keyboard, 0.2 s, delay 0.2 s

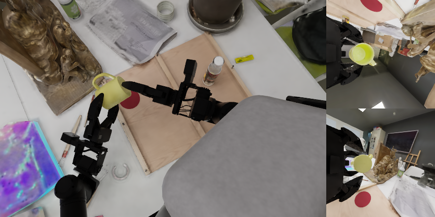R -121 666 253, -91 24 33, 30 94 16, 92. L -186 692 230, 28 -24 93, -30 -94 -15, 78. Camera 898, 0 97 26, 100 0 0

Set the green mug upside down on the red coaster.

R> x1 L> d9 r3 w2 x28
